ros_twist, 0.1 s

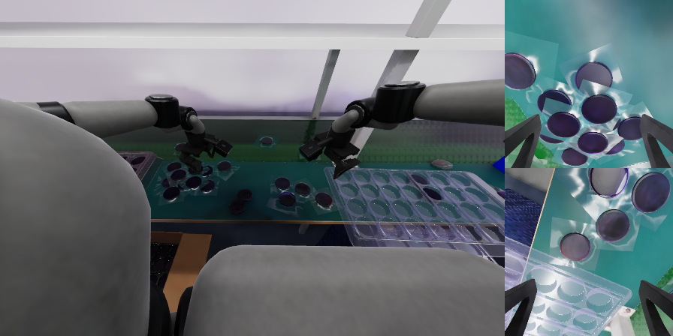R 420 -161 178, 0 0 -100, 91 42 0, 89. L 471 234 136, 0 -1 -100, -94 34 0, 85. Base. Camera 62 62 527, 70 1 -71, 1 -100 0

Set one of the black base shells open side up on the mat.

right_twist: {linear: {x: 0.000, y: 0.000, z: 0.000}, angular: {x: 0.00, y: 0.00, z: 0.00}}
right_gripper: {position: 0.089}
left_twist: {linear: {x: 0.036, y: 0.199, z: -0.124}, angular: {x: 0.03, y: -0.06, z: -0.36}}
left_gripper: {position: 0.077}
cmd_vel: {linear: {x: 0.000, y: 0.000}, angular: {z: 0.00}}
